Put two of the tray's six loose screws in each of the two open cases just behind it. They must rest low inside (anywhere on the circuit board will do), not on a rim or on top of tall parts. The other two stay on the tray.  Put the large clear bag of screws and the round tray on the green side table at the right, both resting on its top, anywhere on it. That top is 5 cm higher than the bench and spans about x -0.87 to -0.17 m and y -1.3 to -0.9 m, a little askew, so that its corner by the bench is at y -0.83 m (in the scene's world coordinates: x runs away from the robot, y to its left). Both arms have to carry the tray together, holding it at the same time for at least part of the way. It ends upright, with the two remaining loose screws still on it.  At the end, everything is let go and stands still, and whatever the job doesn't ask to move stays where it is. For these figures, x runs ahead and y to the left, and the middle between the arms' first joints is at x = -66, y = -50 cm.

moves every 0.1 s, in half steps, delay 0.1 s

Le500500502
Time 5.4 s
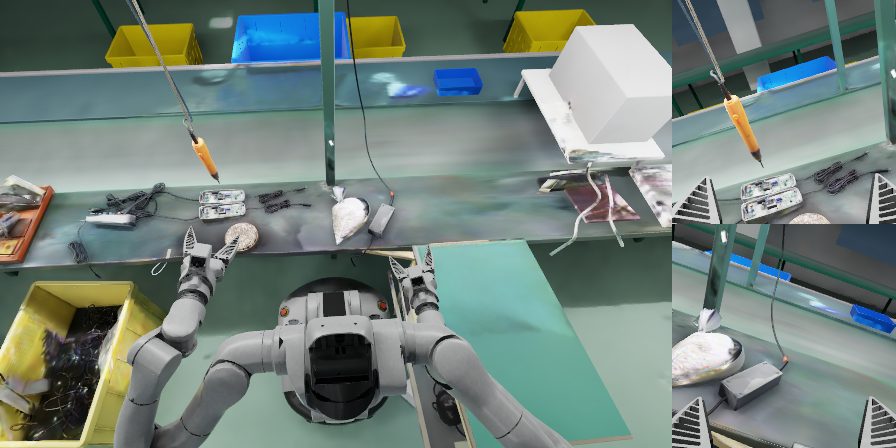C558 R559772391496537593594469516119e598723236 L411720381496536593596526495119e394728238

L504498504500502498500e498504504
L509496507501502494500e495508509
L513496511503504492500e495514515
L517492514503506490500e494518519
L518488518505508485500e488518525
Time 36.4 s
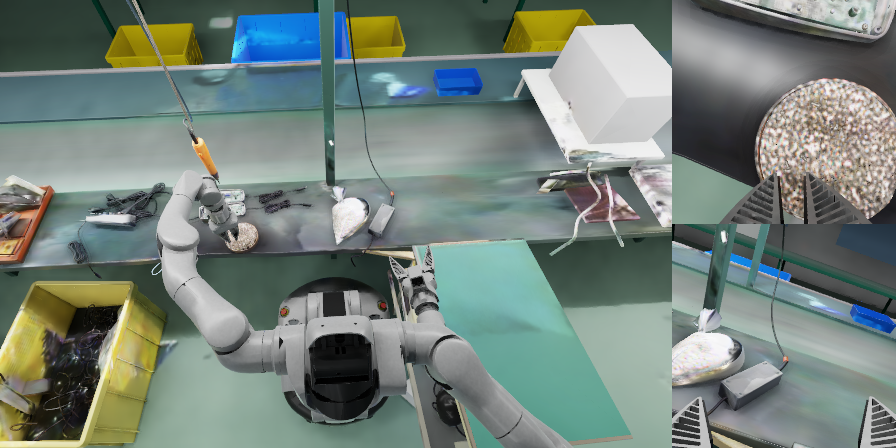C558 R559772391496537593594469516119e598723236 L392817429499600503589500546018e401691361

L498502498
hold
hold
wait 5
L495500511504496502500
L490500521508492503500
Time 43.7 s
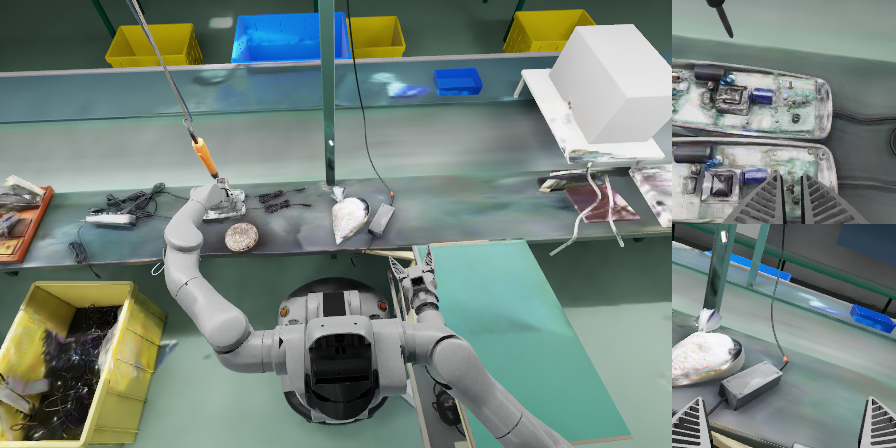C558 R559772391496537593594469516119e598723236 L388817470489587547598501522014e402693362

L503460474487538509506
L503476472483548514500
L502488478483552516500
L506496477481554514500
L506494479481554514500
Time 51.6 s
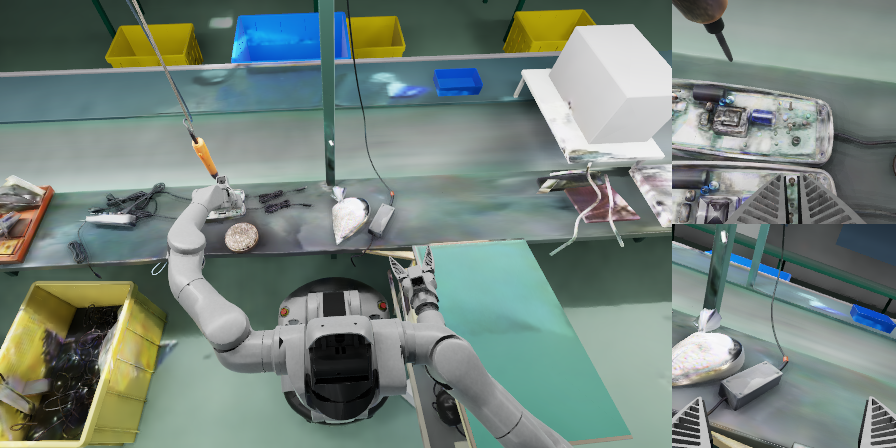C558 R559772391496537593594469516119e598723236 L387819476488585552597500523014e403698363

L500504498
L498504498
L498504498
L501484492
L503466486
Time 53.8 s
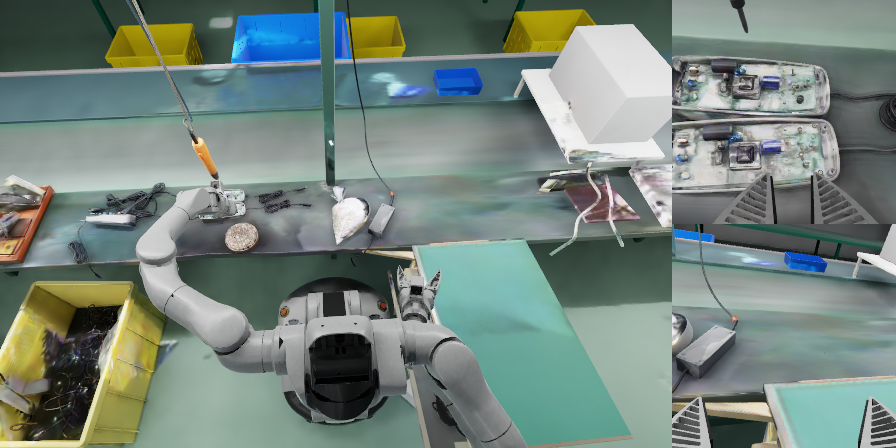C558 R569779376531548582595484474119e580731229 L386812462493587548599500515029e389689352

R534506473497532510500
R521504484499520506500
R509502493498510502500e445500491
R504498500e459496490
hold
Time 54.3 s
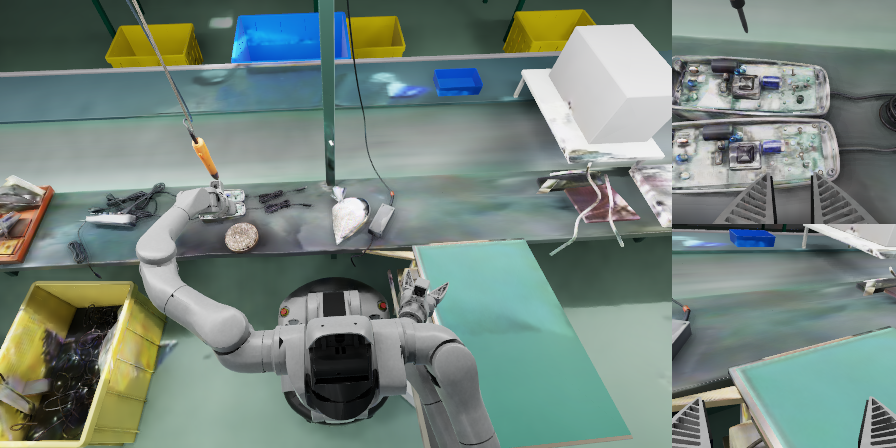C558 R574781372541552575590488459119e564735227 L386812462493587548599500515029e389689352

hold
hold
hold
R496500517504492502460
R491502533506484503460
R482508558507468505469e510500501
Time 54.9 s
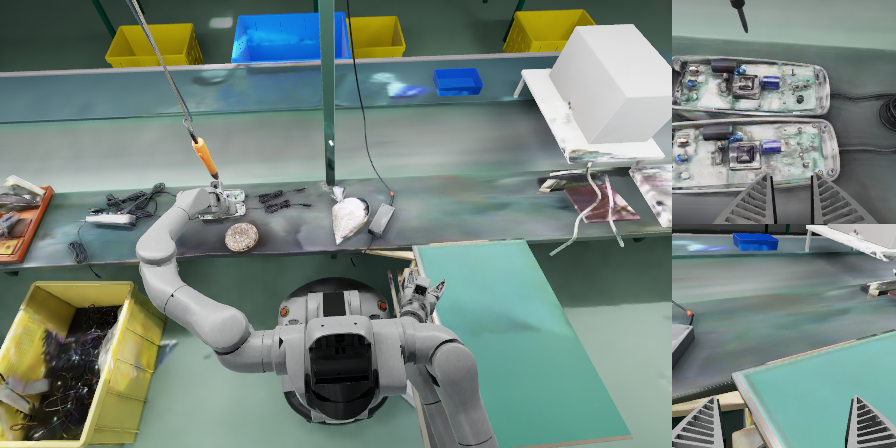C558 R574780376537550578592490463074e565737229 L386812462493587548599500515029e389689352

R476508581511458505493e521516514
R471510593511452507500
R462510608513448509500
R453508617511454507500
R446510622507460505500
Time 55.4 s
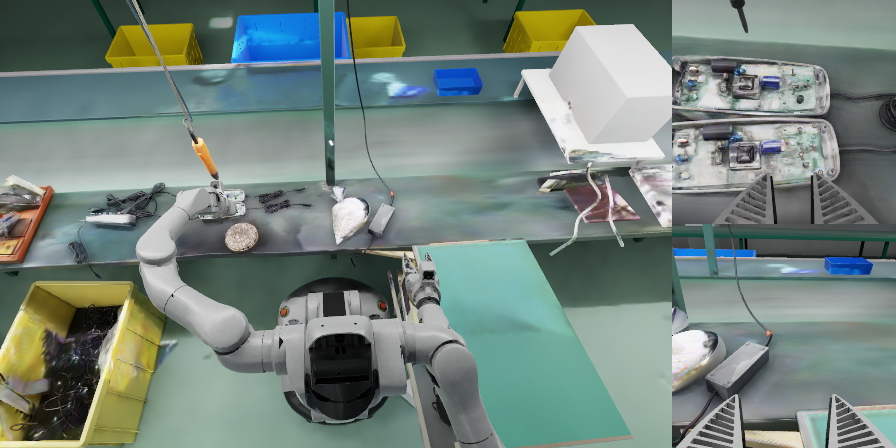C558 R564783400496544590600498505067e575747241 L386812462493587548599500515029e389689352

R436510623502468502500e571590648
R431510619500476500500e555576657
R423512614496482498500
R424512612494488497500
R420510610491494495500
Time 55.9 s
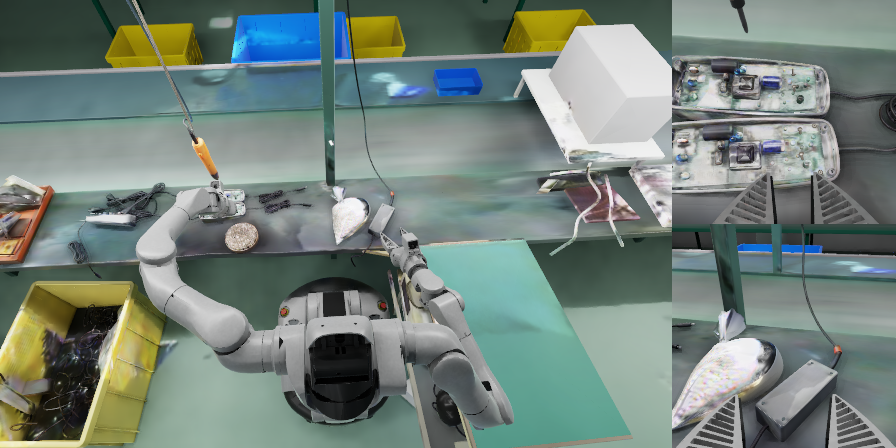C558 R544791426477548584597501526067e582766277 L386812462493587548599500515029e389689352

R418510608489500495500
R416506609490502497500
R414506607490502497500
R410510605488500497500
R408510603488500497500e427474640
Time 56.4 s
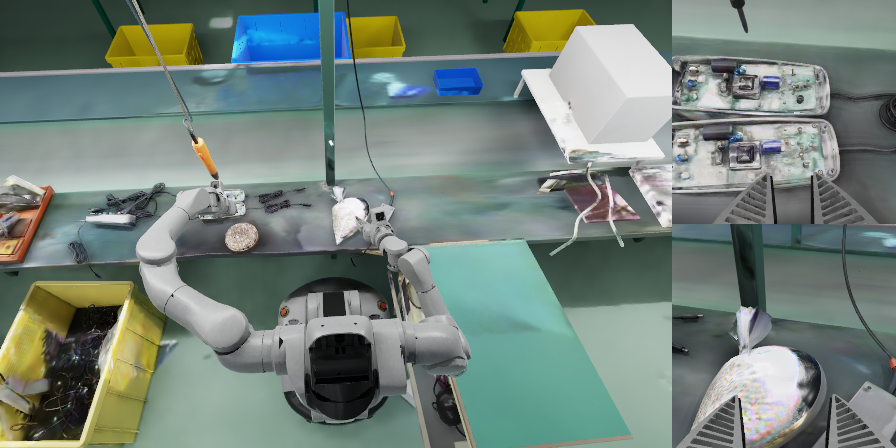C558 R521799450479560577596500527067e567772314 L386812462493587548599500515029e389689352

R421508596490502497500e442464622
R432506587490502499500
R448500563494500501500
R464496544496500500500
R484496524
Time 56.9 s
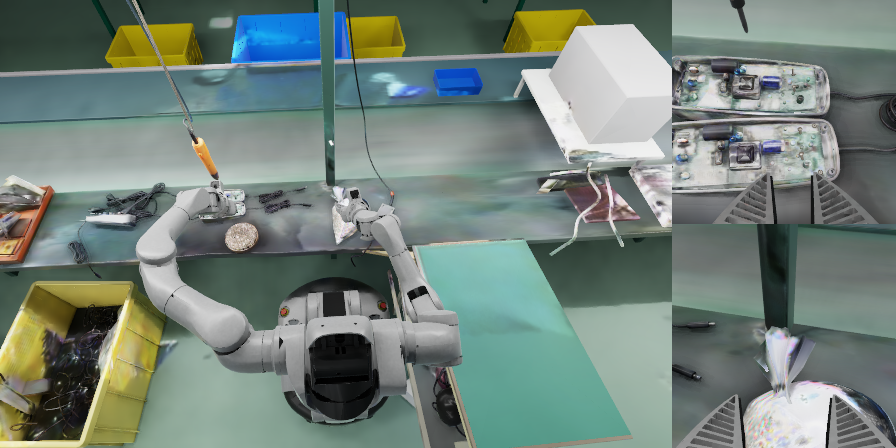C558 R505803467480567571596500527067e554766336 L386812462493587548599500515029e389689352

R495496511e503494512
Re511498505
R506498503
hold
hold
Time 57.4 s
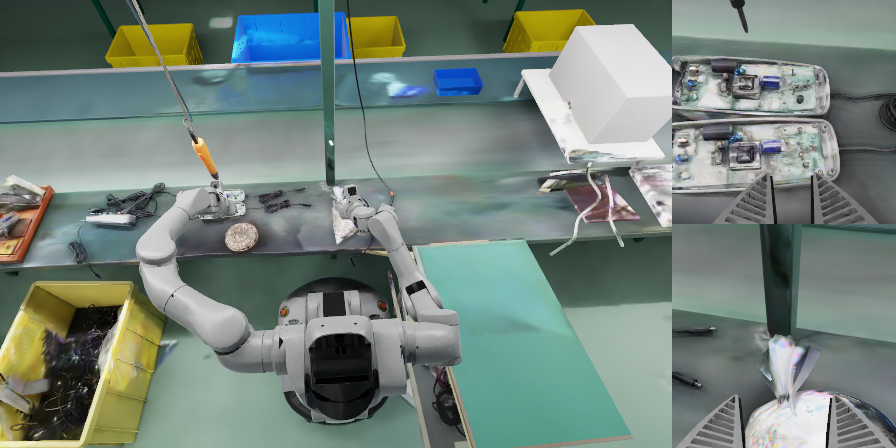C558 R504803468480567571596500527067e553765339 L386812462493587548599500515029e389689352

hold
R495512515
R491528527
R490542541
R491546551
R493540551
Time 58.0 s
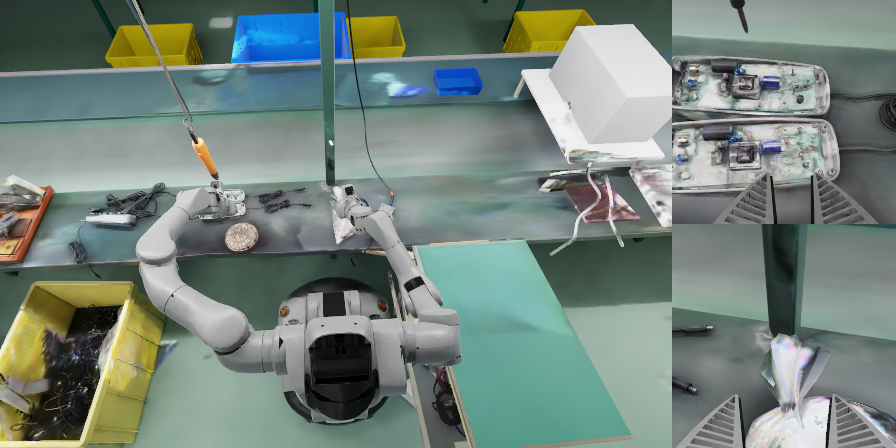C558 R501811475480567571596501527067e552763342 L386812462493587548599500515029e389689352

R492532547
R492526537
R493522531
R496510518502502500460
R499502508502502500460
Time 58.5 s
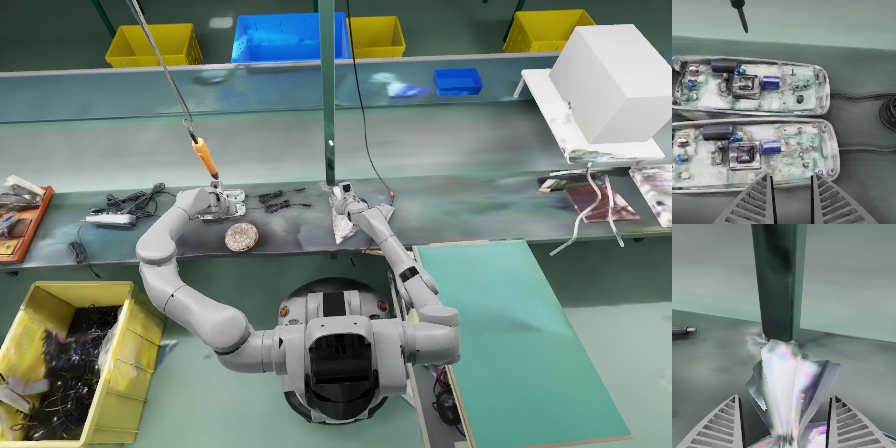C558 R500818483480567571597501526050e550759347 L386812462493587548599500515029e389689352

R500500502500500498460
R500500500500500498460
R500500500500500500460
R500500500500500500460
R503480494510500501490
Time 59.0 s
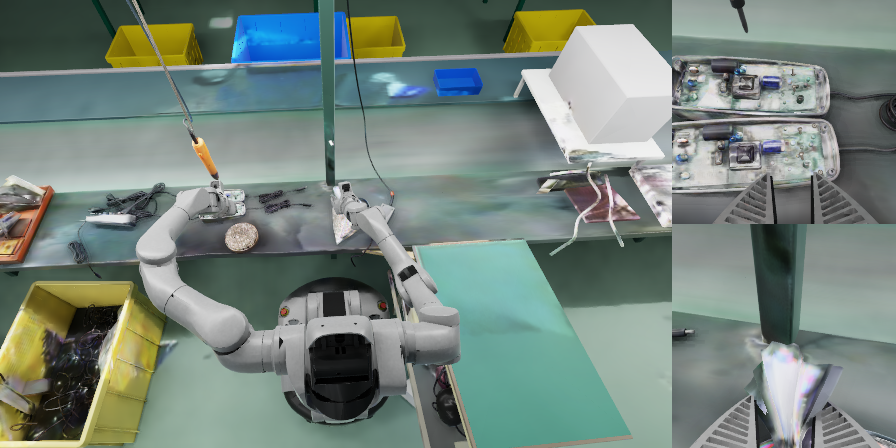C558 R500818483481567571597500526043e551761345 L386812462493587548599500515029e389689352

R507462487518500504490
R514436475531500509490
R523418466539500510490
R529416451543502512490
R532418441545502512490
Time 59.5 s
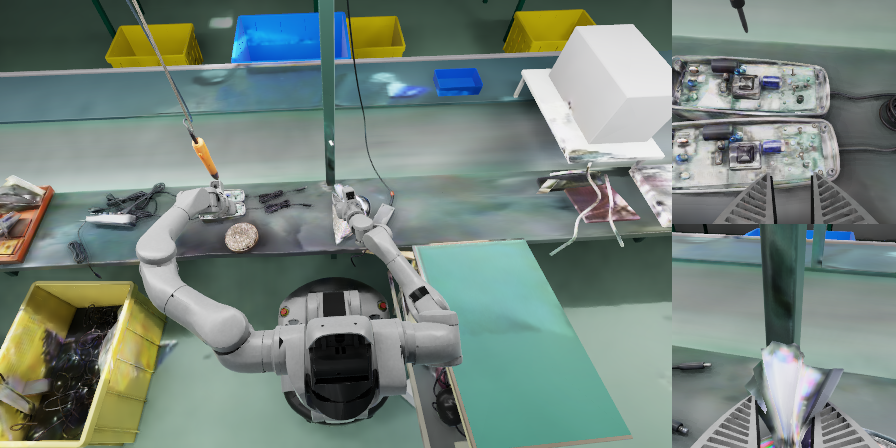C558 R502801476476543587596500526041e561769328 L386812462493587548599500515029e389689352

R533426430545500512490
R533434422545500512490
R533434426539500510490
R534428432533500511490
R536414460519500506490
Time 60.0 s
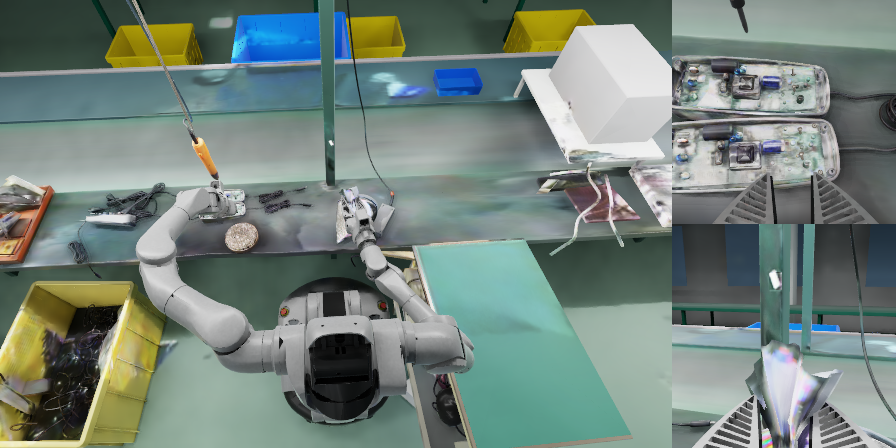C558 R510784459474508596597500526038e575773304 L386812462493587548599500515029e389689352

R537398484508500503463
R528412495506500501464
R516438496504498500464
R510468499502500500464
R504476502
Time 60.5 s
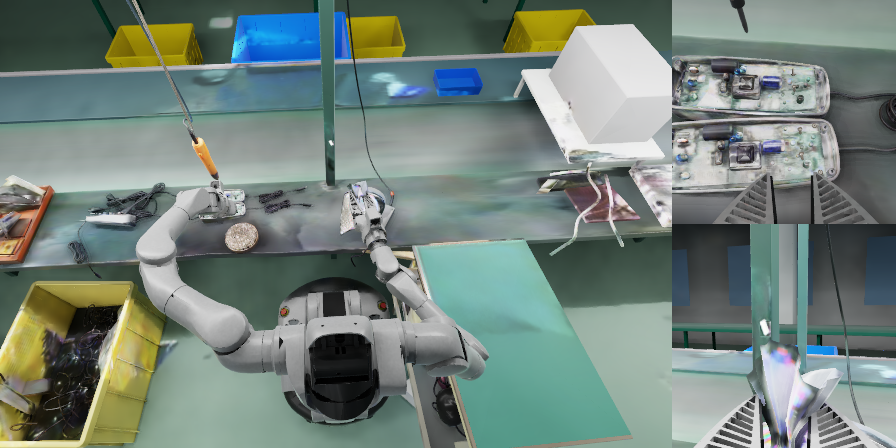C558 R516770456474505596597500526036e581771300 L386812462493587548599500515029e389689352

R502484502
R502484502
R502484502
R502484502
R502484502
R502486502
R502490502
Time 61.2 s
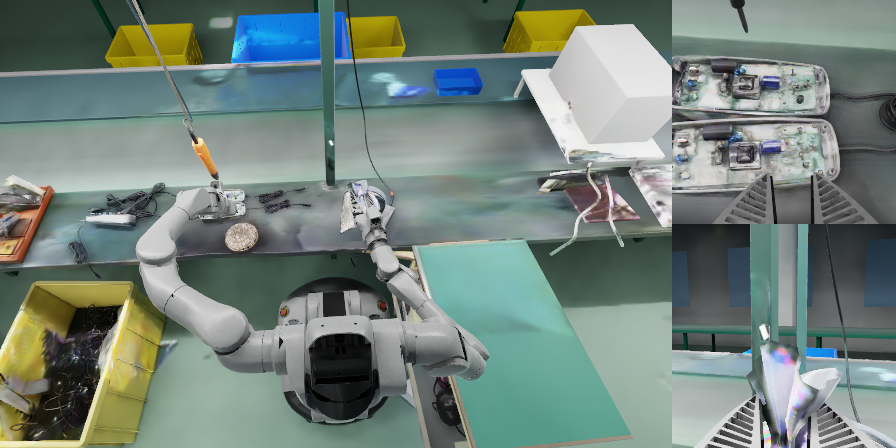C558 R516769456474505596597500526036e582771300 L386812462493587548599500515029e389689352

R500494502
hold
hold
R517494492
R534492483500502500490
R561496464498504500490
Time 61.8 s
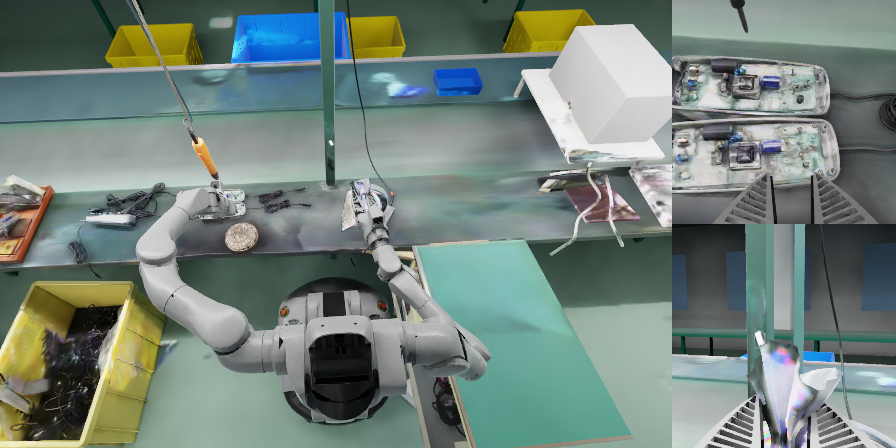C558 R520766456475503597597499525036e585769297 L386812462493587548599500515029e389689352

R580500450498506500490
R599498440498508498490
R604502432496506500490
R605504427496506500490
R601510426494506499490
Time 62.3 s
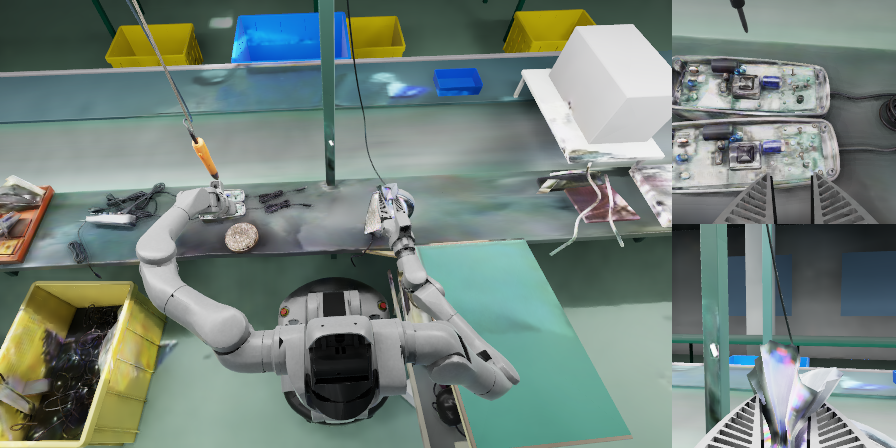C558 R547759443483501599599500517035e596760280 L386812462493587548599500515029e389689352

R601516426494506499490
R599518424494504501490
R603522422494506503490
R607522421494506503490
R607524421494506503490
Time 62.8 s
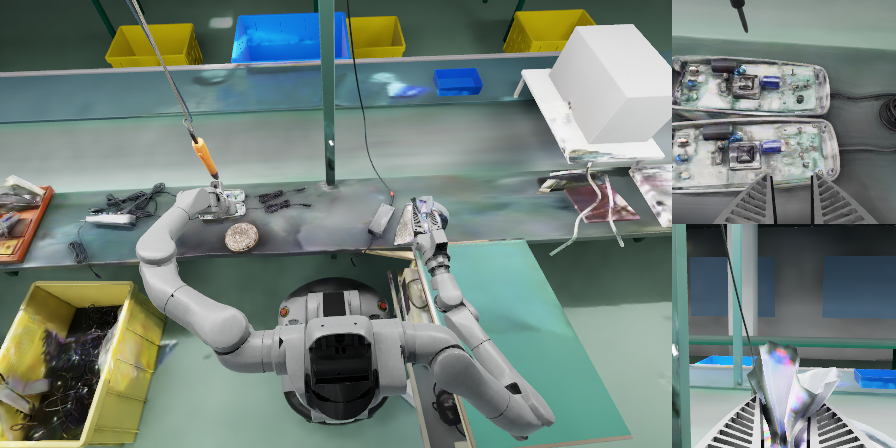C558 R575757426488501599599499512035e601746258 L386812462493587548599500515029e389689352

R613526421494508501490
R615528419494508503490
R617524420494508503490
R617522420496508502490
R617518420496508502490
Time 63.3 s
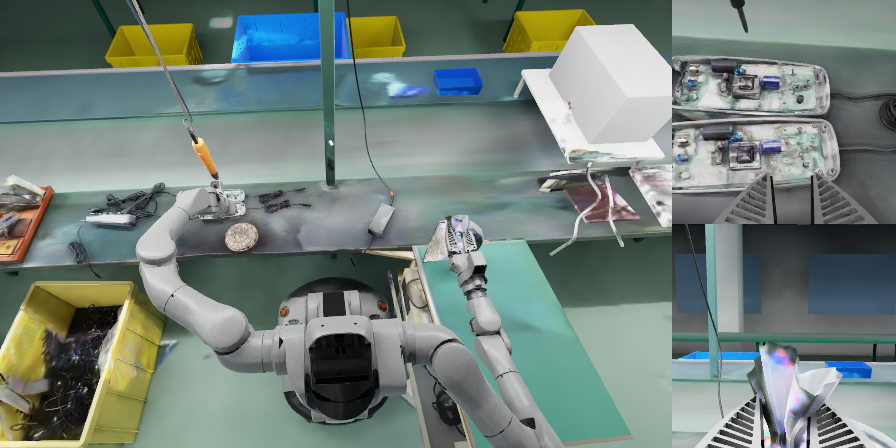C558 R602759407493502600600499507035e596735242 L386812462493587548599500515029e389689352

R619516422496510502490
R619514422498510502490
R617514422498508502490
R621512422498508500490e473506487
R617514424498508500490e475518494
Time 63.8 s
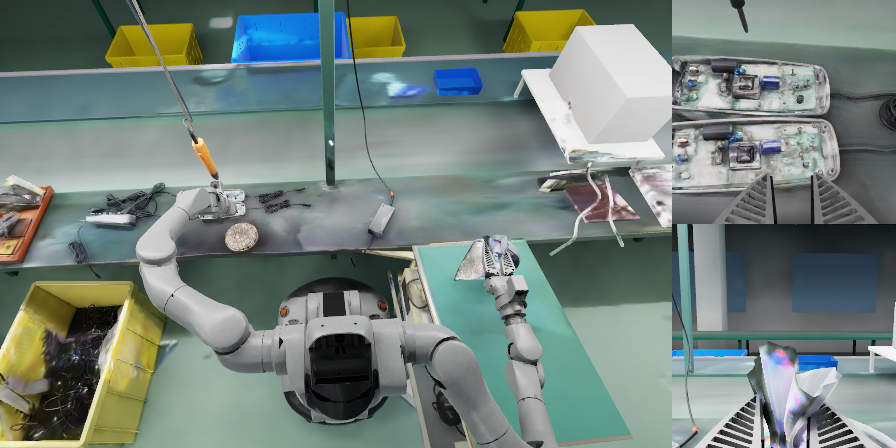C558 R630760389498503600600498502035e591731235 L386812462493587548599500515029e389689352

R618520428498510504490
R594532451500508504490
R574538471500506502490
R550544495498502502490
R537550508496502504490
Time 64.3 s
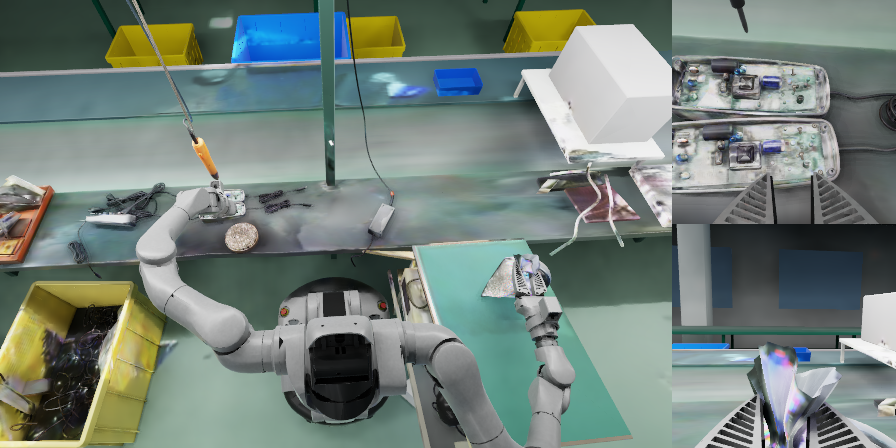C558 R651768378503505600600498497034e591735238 L386812462493587548599500515029e389689352

R519546530486502503490
R511548547474502504490
R497558555464498503490
R491566557460498504490e552466523
R487576553456498504490e551474531
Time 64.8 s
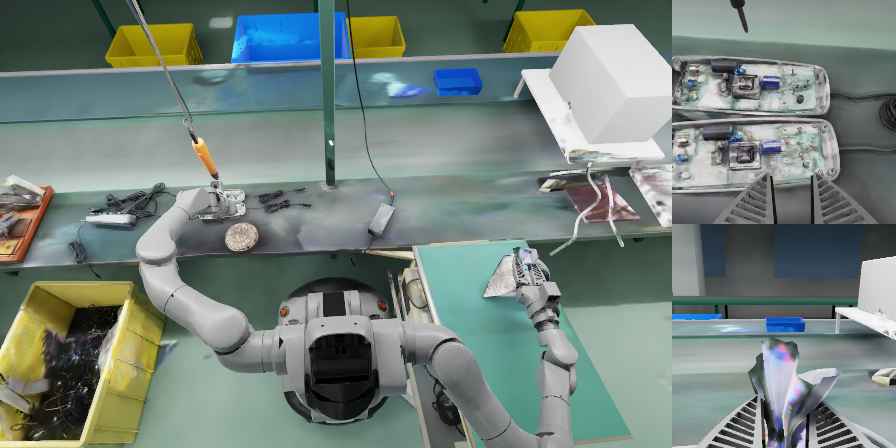C558 R654777391504524597600499496033e601732244 L386812462493587548599500515029e389689352

R485582548456498504490
R484590540456498506490
R483596536456498506490
R484594526458498504490e545496568
R488584517462500504490e535502567
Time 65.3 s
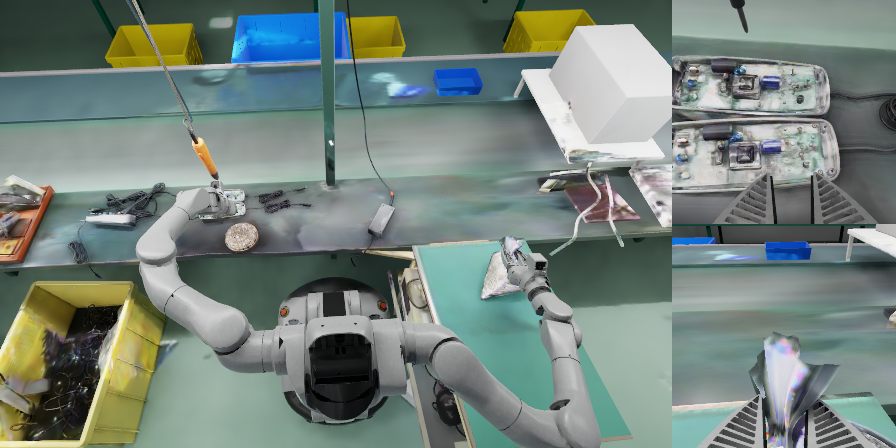C558 R652794404503555584600499497031e613727257 L386812462493587548599500515029e389689352

R495564513472502505490
R495550509478500504490
R496532502486500503538
R500520496494502503539
R501514492496502502533
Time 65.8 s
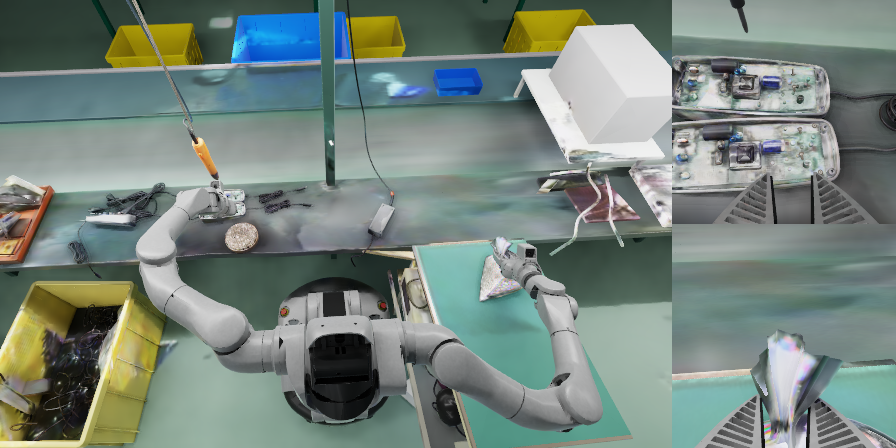C558 R651802407502565576600499498061e618727267 L386812462493587548599500515029e389689352

R501516488496502502507
R500520484494502503500
R500518484494502503500
R501516488
R500496478
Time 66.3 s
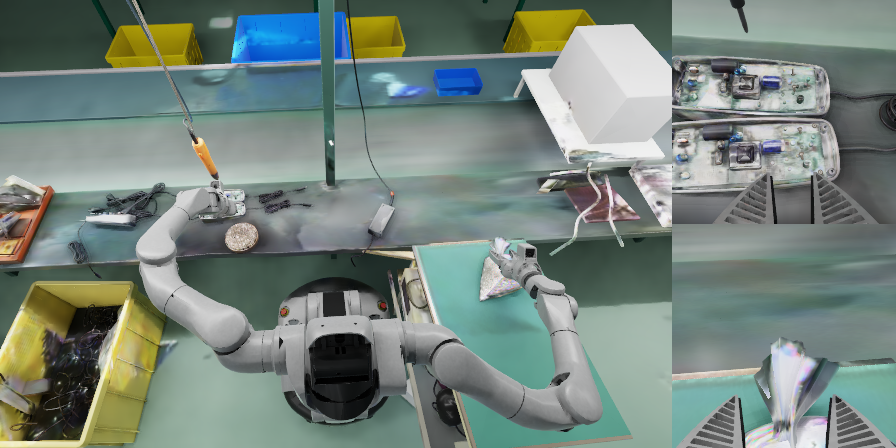C558 R651803407502566575600500497067e618726265 L386812462493587548599500515029e389689352

R499480466
R495460446
R493448428
R489444425e468500437
R483444429e464510443
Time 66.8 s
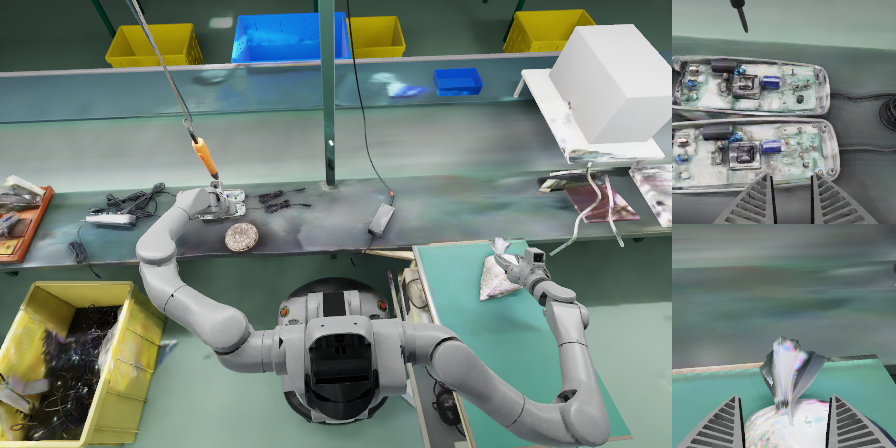C558 R650791394502567574600500497067e615723257 L386812462493587548599500515029e389689352

R485450453
R487466467
R490486481
R495498492e492514499
Re494516503
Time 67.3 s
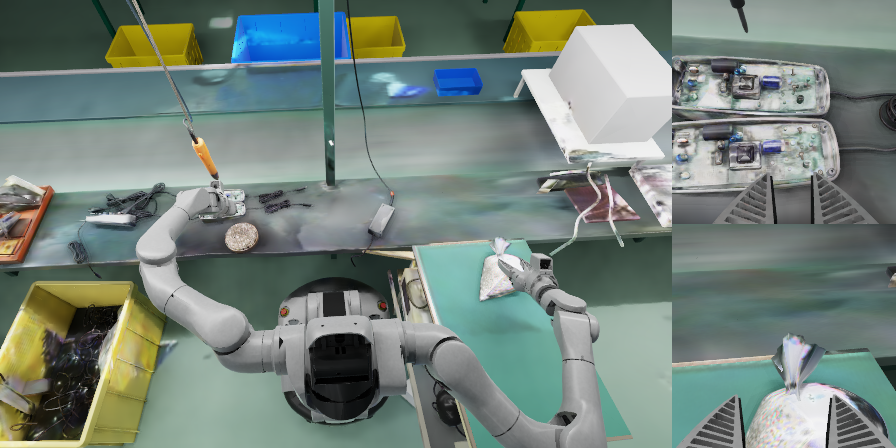C558 R648784387502567574600500497067e611723249 L386812462493587548599500515029e389689352

R500496502
hold
hold
hold
R480500500502500504493 L503498490508500501540
R460498502505500508493 L504496480516500502540
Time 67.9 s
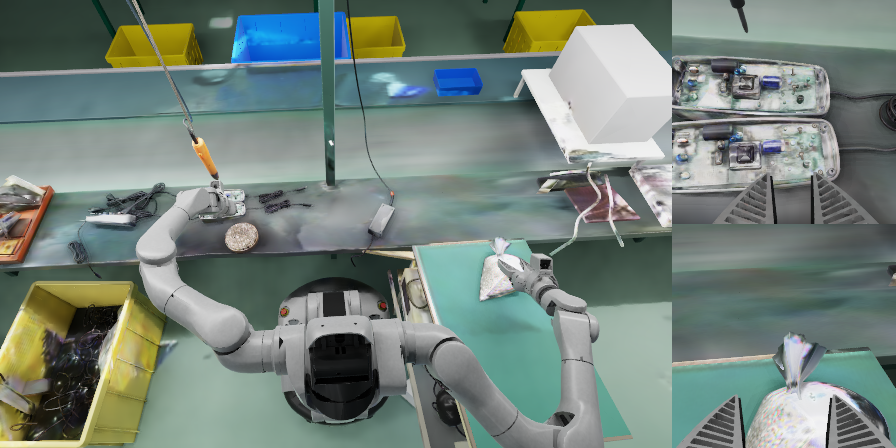C558 R647783387502567574600501497064e609726249 L387812461493587550599500514047e386690347

R422500504508498515500 L504492457529500505540
R394500504510498521500e458544478 L506490441539500506540
R376496504514500525500e443550473 L513490422547498504540
R368494507515500527500 L514488414551498503526
R366492507515500527500 L520496400548502501512
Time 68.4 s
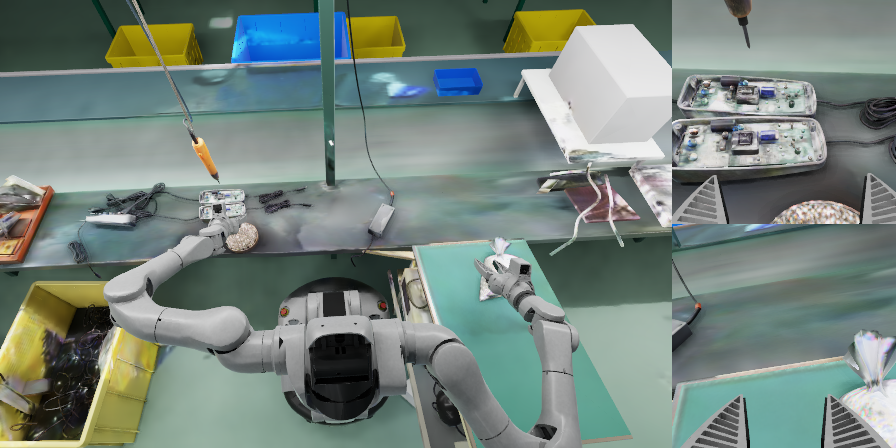C558 R619784388489559580598519499060e599734243 L390808448489562578599502512116e374696327

R366492507517500527500 L526502391544506502500
R368490507517500527500 L524518393532510501500
R372490506515500527500 L526516411526512497500
R372492508515500527500 L514522434526514499500
R372492508514500525500 L508546433522514500500
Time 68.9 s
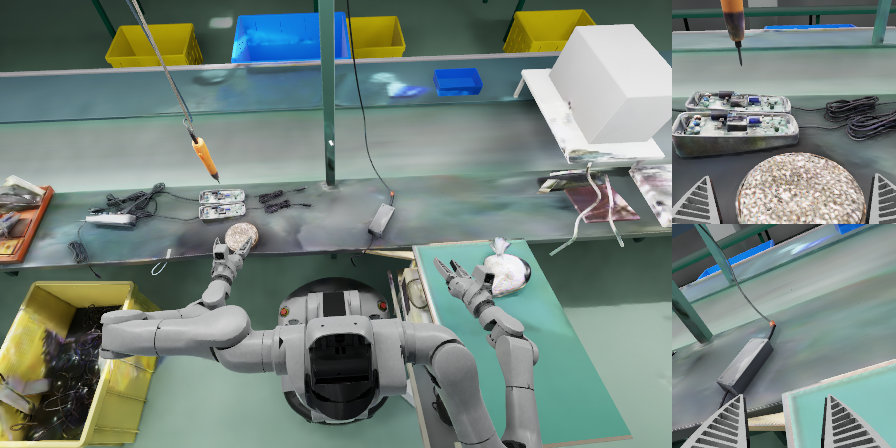C558 R583783389474544586590543505060e582741237 L396810425498535594600500502119e372709318

R372492510513498527500 L507548447514510499500
R375494512511498527500 L508542461510508499500
R375498518507496527500 L506522481506504499500
R374500522505494530500 L505510491
R374506528501492532500
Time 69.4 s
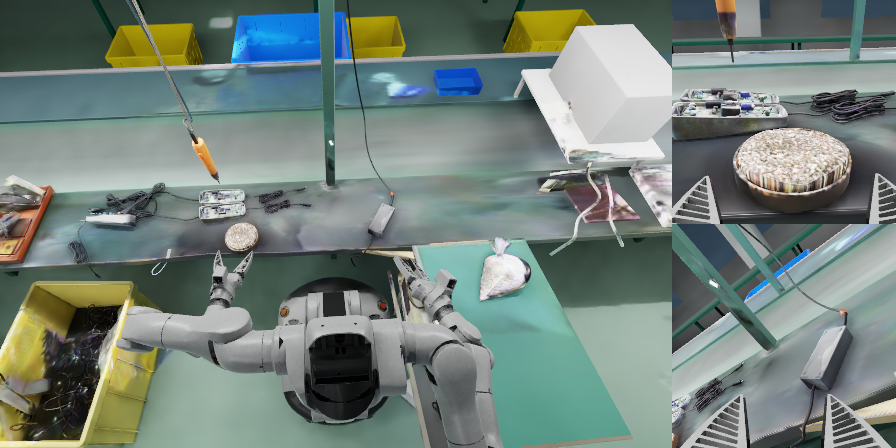C558 R548783392461530587576564512060e567747237 L397818417503527596600500497119e376722323

R379514532495490533500
R377518538491486533500e500560560
R375522542489482533500e501566574
R376524546487480533500
R376524548485480536500
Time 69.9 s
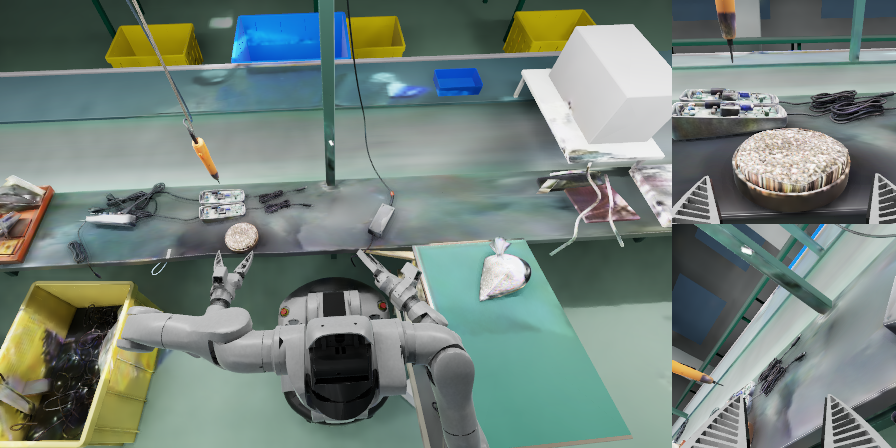C558 R515789400442523578551585513060e563760251 L397818417503527596600500497119e376722324

R376524550486480538500
R376524552486480538500
R376522552485480536500
R376520552486480538500
R388516549487484535500
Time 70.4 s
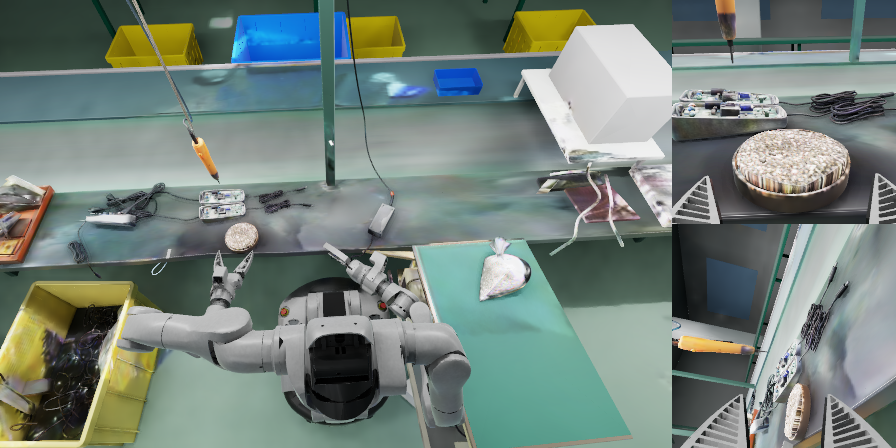C558 R483797410423510563518598506060e556773275 L397818417503527596600500497119e376722324

R398516546489486531500
R427508533492490523500
R452502525495492515500 Le503498510
R475498512499496508500 Le503498510
R492496505 L501496506
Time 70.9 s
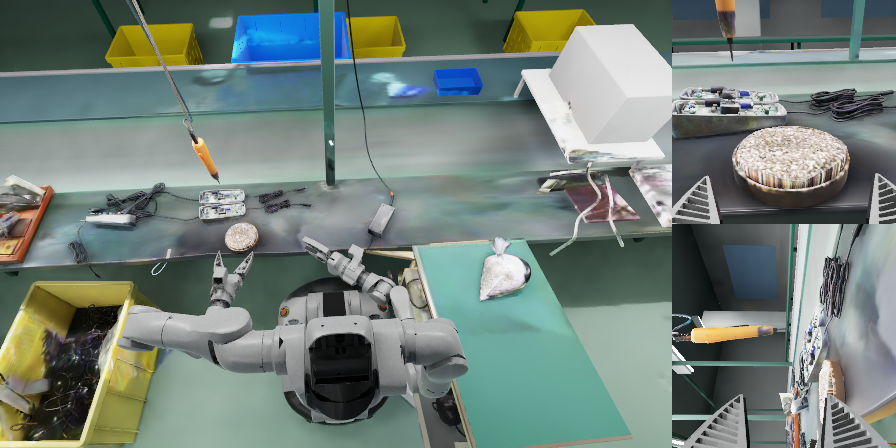C558 R467800417417500556500600500060e549776292 L398818417503527596600500497119e377722324

R498498500
L498504496
L498504498
hold
hold
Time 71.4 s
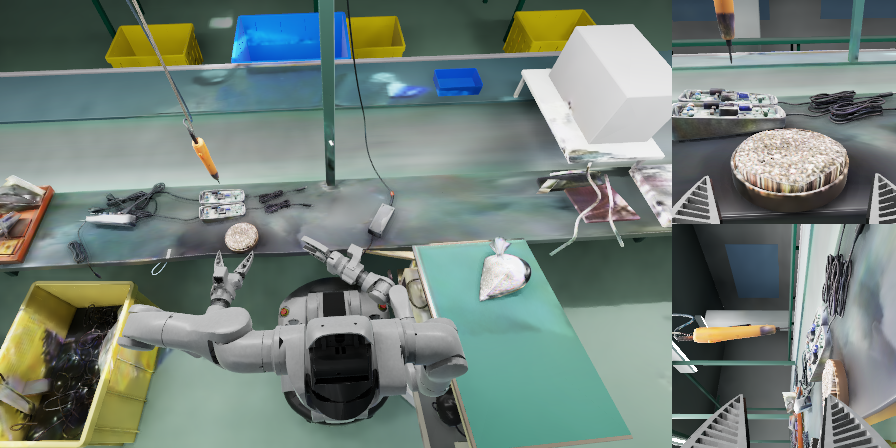C558 R466800417417500556500600500060e549776293 L397818417503527596600500497119e378724325

hold
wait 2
L499510508508500501500
L500520518518500500500
L510538521524502498500
L516548519526502497500e578638480
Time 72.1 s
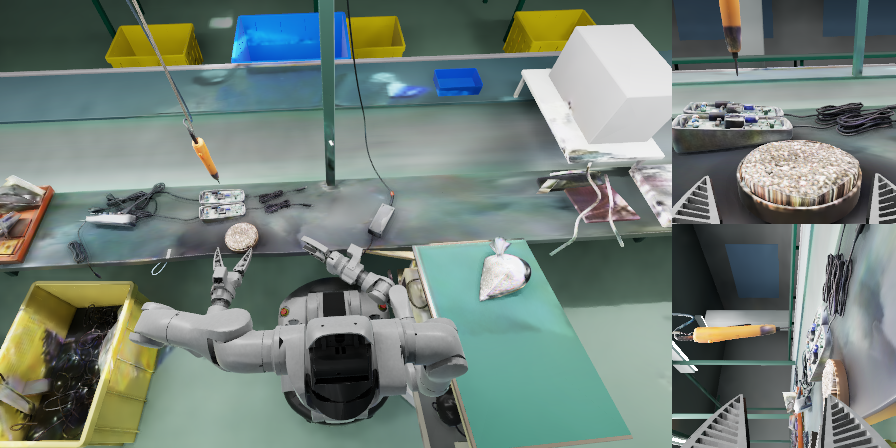C558 R466800417417500556500600500060e549776293 L394819422501515599600501499119e384733327

L526544518518504498500e561606466
L512558499506502501500
L513536505
L515516513
L508506517e493498491
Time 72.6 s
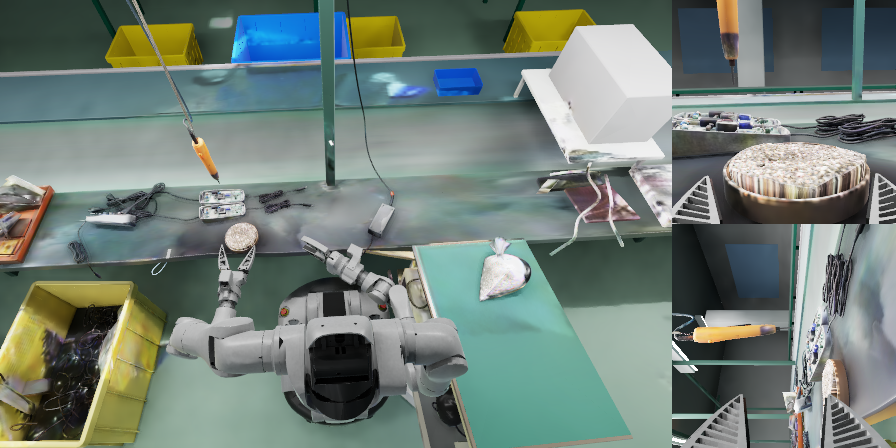C558 R466800417417500556500600500060e549776293 L397824428502504600600500498119e396751325

L506506520e489496487
L502518498494502501500
L501516494
L504508496498502500460
L504506498498502500460
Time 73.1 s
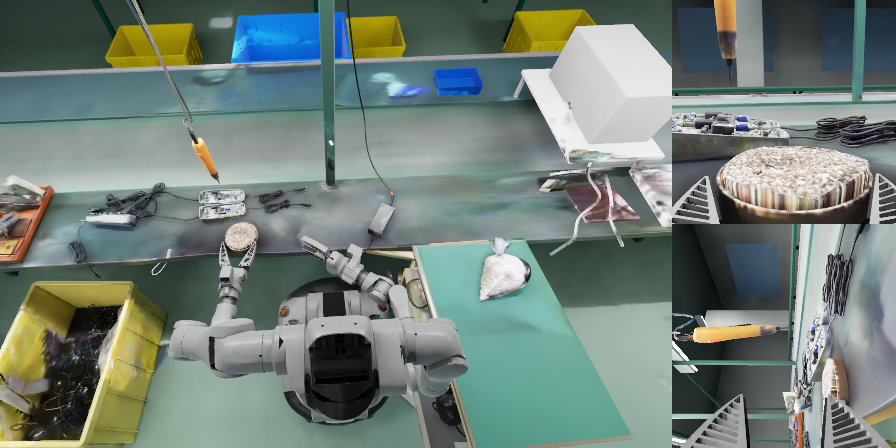C558 R466800417417500556500600500060e549776293 L398824431503504600600500497115e395751324

L500506498498500500460
L500506498498500500460
L502504500498500500460
L502504500
L500506498
